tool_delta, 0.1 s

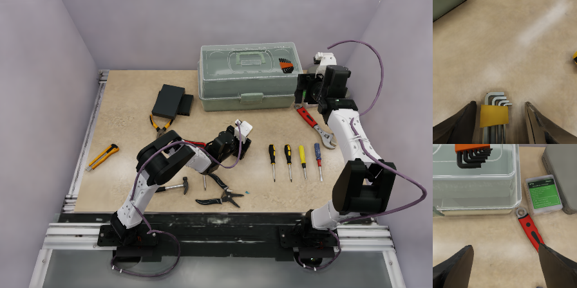R 331 740 616, -5 52 85, 100 1 5, 72. L 114 956 532, 63 36 69, 74 0 -68, 56. Camera 975, 1 88 48, 100 -1 0

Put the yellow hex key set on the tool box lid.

R482523520507508495501 L495496501501499499499
